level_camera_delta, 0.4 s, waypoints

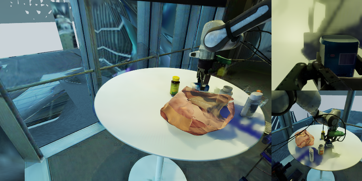R 376 363 689, -1 100 -9, -12 -9 -99, 58. Camera 404, -1 48 88, 100 2 0

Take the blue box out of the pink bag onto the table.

R500498494499500500460
